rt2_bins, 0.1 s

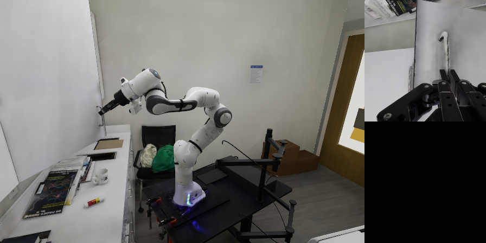R 422 -116 627, 66 -49 -57, 59 81 -2, 9. Camera 563 863 857, -51 -81 -29, -84 54 0

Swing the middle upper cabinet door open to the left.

0 119 147 128 128 127 125 255
